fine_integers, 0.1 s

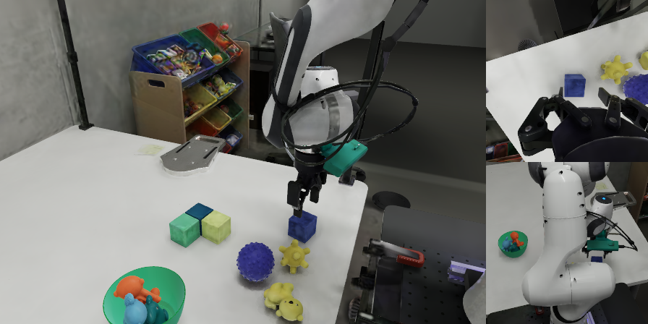R 379 -245 96, -2 2 -100, 29 96 1, 77. Camera 242 506 644, 33 -81 -49, -93 -38 0
37886,-24524,9561,-4638,-30832,-245,7660

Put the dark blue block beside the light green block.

37487,-25217,8776,-4659,-31067,13,7632
